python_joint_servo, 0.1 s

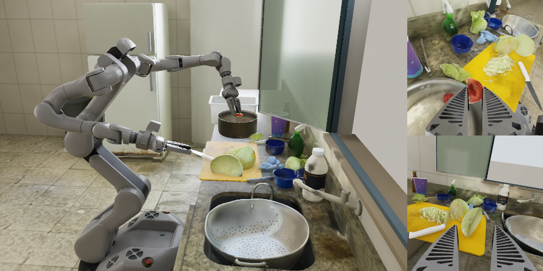R joints -122 -3 15 -155 4 -6 13, 367 -249 291, 96 13 -25, 17 -97 15, 77. L joints -13 74 55 -92 -49 54 -60, 577 271 319, 28 -58 -76, -74 -64 21, 31. Camera 604 -1763 920, -10 93 -34, 99 11 0
right.servo_j([-2.124, -0.053, 0.268, -2.700, 0.072, -0.109, 0.220])
right.gripper.move(0.077)
left.servo_j([-0.232, 1.284, 0.956, -1.602, -0.849, 0.950, -1.049])
left.gripper.move(0.031)

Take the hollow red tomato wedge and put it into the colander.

right.servo_j([-2.056, -0.108, 0.310, -2.627, 0.075, -0.035, 0.273])
right.gripper.move(0.078)
left.servo_j([-0.192, 1.288, 0.930, -1.620, -0.922, 0.914, -1.028])
left.gripper.move(0.030)
